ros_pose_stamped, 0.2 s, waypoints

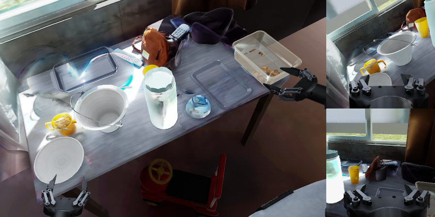R 419 -331 249, 93 25 -26, 26 -96 2, 90. L 434 362 192, 89 -22 -39, -38 -84 -40, 74. Camera 95 171 857, 53 -19 -83, -44 -89 -8
right_pose: {position: {x: 0.4189, y: -0.3311, z: 0.2494}, orientation: {x: -0.786, y: -0.112, z: -0.603, w: 0.071}}
right_gripper: {position: 0.0898}
left_pose: {position: {x: 0.4341, y: 0.3621, z: 0.1915}, orientation: {x: -0.786, y: 0.280, z: -0.549, w: 0.057}}
left_gripper: {position: 0.0736}

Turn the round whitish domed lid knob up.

left_pose: {position: {x: 0.4388, y: 0.3715, z: 0.1713}, orientation: {x: -0.775, y: 0.340, z: -0.524, w: 0.100}}
left_gripper: {position: 0.0658}
